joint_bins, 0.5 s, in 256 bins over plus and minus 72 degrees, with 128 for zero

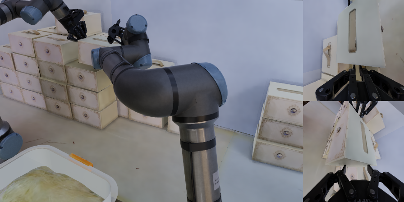R joints -34 -111 -73 -32 88 -56, 583 120 451, 49 63 -60, 74 8 67, 75. L joints -81 -80 -90 -71 75 92, 550 358 479, 50 -17 -85, -86 -10 -50, 15. Camera -316 -666 831, 72 51 -47, 58 -82 0

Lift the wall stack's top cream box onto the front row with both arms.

129 121 132 131 127 129 220 134 128 122 132 125 134 43
